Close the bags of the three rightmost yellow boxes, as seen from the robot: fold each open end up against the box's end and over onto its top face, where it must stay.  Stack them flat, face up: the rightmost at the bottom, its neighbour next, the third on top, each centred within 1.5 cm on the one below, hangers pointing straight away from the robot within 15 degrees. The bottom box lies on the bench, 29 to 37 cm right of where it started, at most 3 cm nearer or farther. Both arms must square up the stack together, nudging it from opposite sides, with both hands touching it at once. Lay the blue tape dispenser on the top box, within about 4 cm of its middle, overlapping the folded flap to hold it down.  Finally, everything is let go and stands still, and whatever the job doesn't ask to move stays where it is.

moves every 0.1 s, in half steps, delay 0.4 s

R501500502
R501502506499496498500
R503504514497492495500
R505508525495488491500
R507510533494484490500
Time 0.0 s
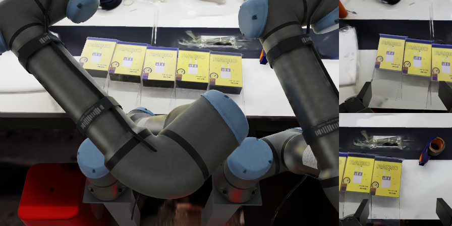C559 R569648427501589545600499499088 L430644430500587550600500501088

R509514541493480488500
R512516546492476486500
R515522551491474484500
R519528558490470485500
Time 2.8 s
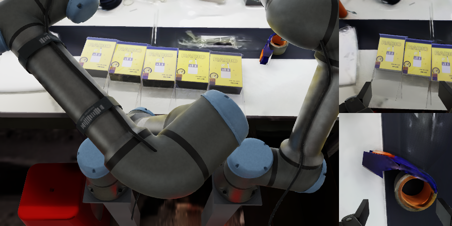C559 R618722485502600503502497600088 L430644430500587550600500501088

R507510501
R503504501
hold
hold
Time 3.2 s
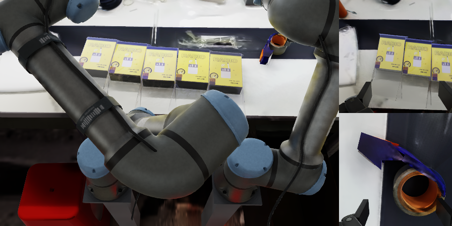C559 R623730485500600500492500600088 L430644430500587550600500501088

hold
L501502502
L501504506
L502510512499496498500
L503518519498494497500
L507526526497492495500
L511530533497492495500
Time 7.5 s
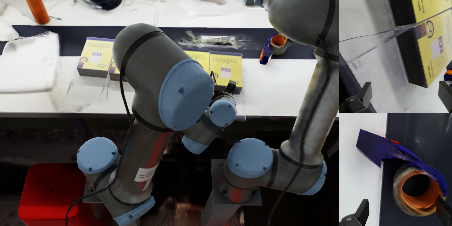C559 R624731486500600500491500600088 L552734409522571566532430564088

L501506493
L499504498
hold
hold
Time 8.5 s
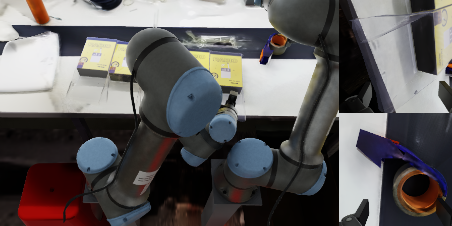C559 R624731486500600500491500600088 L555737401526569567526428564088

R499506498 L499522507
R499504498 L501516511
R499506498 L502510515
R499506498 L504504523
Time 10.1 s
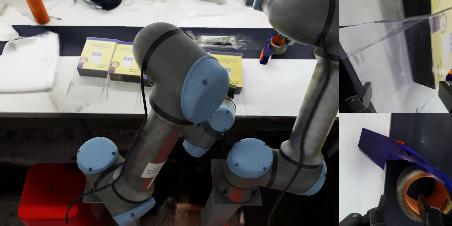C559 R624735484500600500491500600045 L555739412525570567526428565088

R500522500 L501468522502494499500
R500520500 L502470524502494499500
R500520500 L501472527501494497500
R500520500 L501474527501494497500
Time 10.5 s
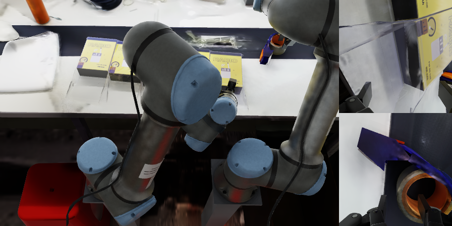C559 R624736484500600500491500600045 L555735415524570567524429566088

R500520500 L501474527501494497500
R500518500 L504476528500494500500
R500516500 L503476530
R500512500500500500489 L501480531500496500500
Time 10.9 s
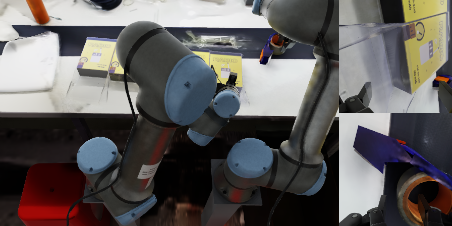C559 R624740484500600500491500600045 L555731419522570568522429567087

R500510500500500500489 L502482533502494499500
R500508500500500500489 L504484532502494499500
R500504500500500500466 L502488533502494499500
R500498500500500500466 L500494532500494500500
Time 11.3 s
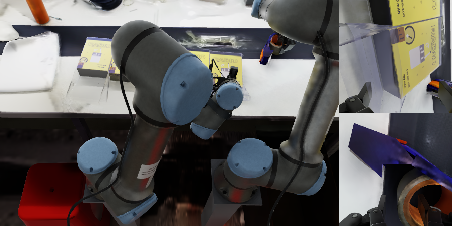C559 R624743484500600500491500600045 L556728424519571568520429568087

R500496500500500500467 L501496531
R500496500500500500481 L501498531498494501500
R500494500500500500483 L501500534497494499500
R500494500500500500483 L502500533499492498500
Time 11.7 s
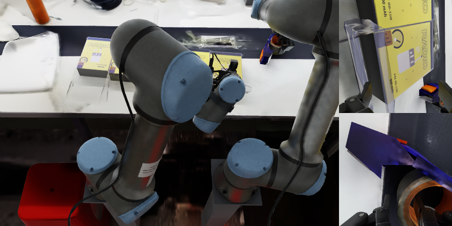C559 R624744484500600500491500600026 L556725430517570569517428568087

R501492502501500502483 L500502532500492500500
R501494502 L501506531500492500500
R500494500 L500508532498492501500
R498488501 L500512532500492500500
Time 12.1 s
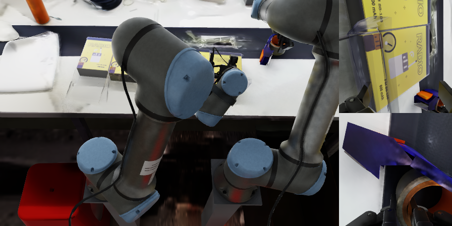C559 R624744484500600500491500600018 L556725435515570569515429569087

R498482501 L499512530500492500500
R498478501 L499514528500492500500
R500476500 L500510530
R500476500 L501510531
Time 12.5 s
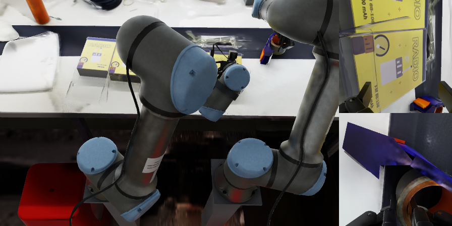C559 R624743484500600500491500600018 L557726441511571570511429570087

R498476501 L502506533
R498486501 L504504520
R499480503 L500496500
R499474503 L498488480
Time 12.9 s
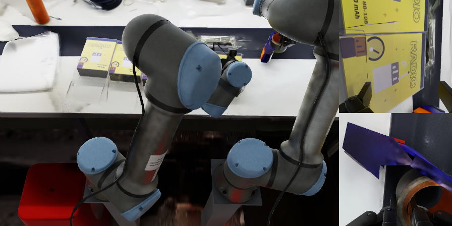C559 R624739484500600500491500600018 L557728446508571570508429570087

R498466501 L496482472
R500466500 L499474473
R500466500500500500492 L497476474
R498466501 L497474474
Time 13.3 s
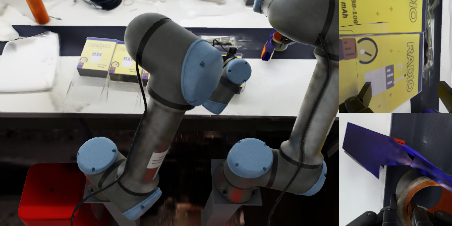C559 R624736484500600500491500600017 L557729449508571570508429570087

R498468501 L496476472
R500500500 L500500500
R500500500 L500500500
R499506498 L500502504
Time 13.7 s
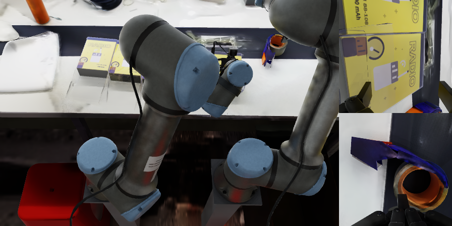C559 R624730484500600500491500600000 L556726444508571570509430570087

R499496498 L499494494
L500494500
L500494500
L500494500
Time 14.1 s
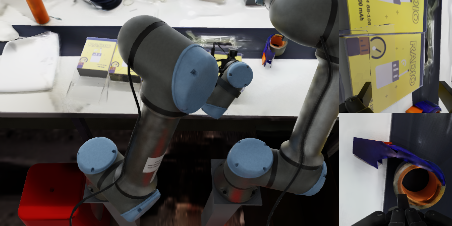C559 R624728484500600500491500600000 L556725442508571570508429570087

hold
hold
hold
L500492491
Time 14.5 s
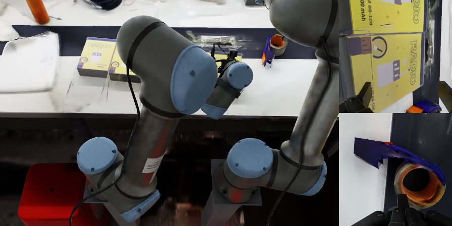C559 R624728484500600500491500600000 L556725442508571570508429570087

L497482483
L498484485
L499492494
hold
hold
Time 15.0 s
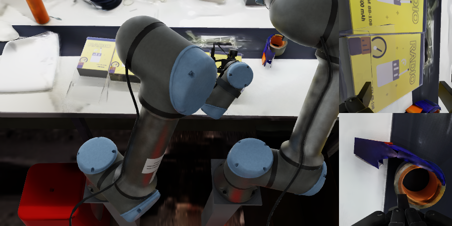C559 R624728484500600500491500600000 L556724441508571570508429570087

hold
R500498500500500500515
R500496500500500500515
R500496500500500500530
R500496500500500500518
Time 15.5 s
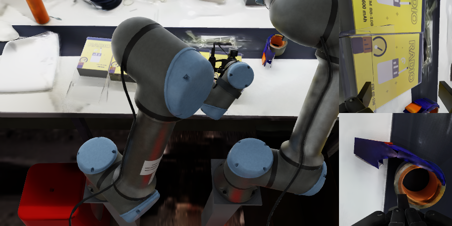C559 R624728484500600500491500600000 L556722440508571570508429570087

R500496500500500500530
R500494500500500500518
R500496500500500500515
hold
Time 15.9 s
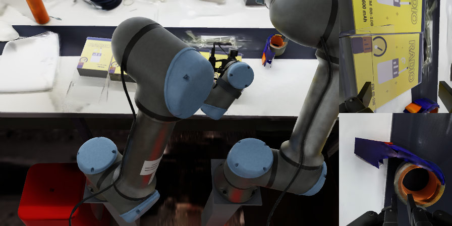C559 R624727484500600500491500600021 L556722440508571570508429570087

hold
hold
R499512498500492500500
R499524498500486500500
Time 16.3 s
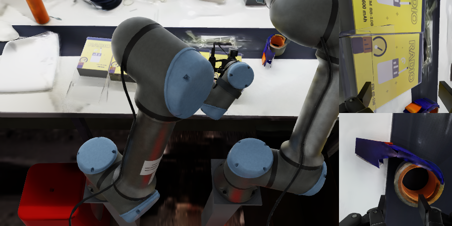C559 R624727484500600500491500600045 L556722440508571570508429570087

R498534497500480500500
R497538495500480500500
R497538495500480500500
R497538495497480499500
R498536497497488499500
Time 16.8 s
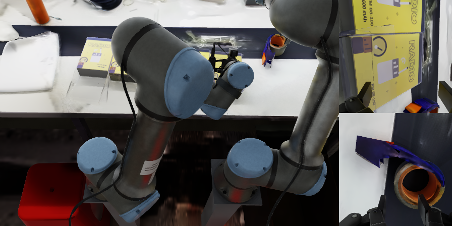C559 R624728484500600501485499599045 L556722440508571570508429570087

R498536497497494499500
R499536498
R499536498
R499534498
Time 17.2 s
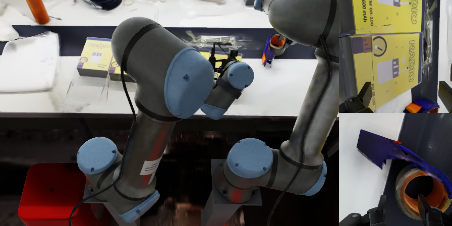C559 R624734483500600500473500596045 L556722440508571570508429570087

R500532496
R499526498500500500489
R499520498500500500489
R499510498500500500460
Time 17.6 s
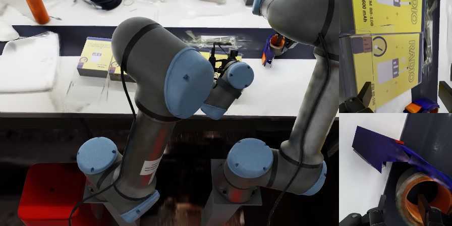C559 R624740483500600500472500596045 L556722440508571570508429570087

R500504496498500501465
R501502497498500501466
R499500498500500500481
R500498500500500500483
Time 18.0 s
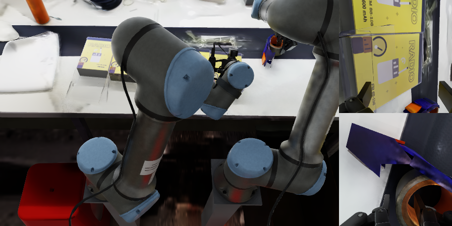C559 R624743483500600500472500596034 L556722440508571570508429570087

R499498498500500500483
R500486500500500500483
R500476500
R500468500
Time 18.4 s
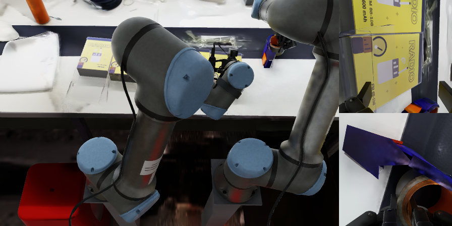C559 R623743483500600500472500596017 L556722440508571570508429570087

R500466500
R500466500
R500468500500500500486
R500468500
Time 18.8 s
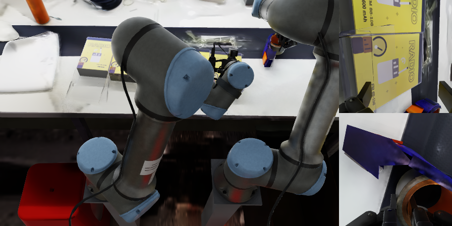C559 R623740483500600500472500596017 L556722440508571570508429570087

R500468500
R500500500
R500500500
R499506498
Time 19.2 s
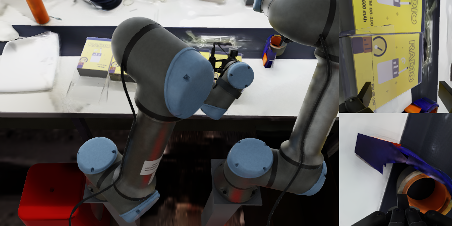C559 R623734483500600500472500596000 L556722440508571570508429570087

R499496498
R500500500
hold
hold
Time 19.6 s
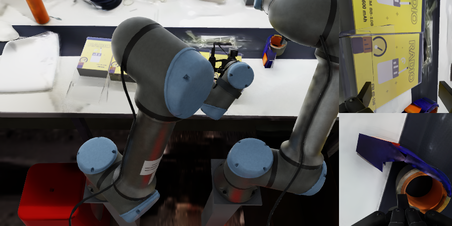C559 R624732483500600500472500596000 L556722440508571570508429570087

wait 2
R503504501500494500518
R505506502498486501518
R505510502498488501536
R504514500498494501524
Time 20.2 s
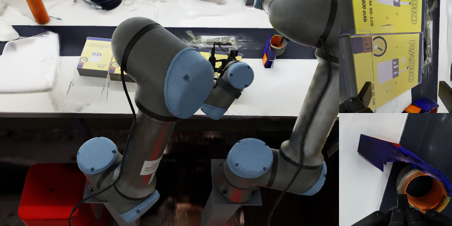C559 R623732483500600500472500596000 L556722440508571570508429570087

R502520499500500500527
R502526499500500500516
R502528499500500500509
R502526499
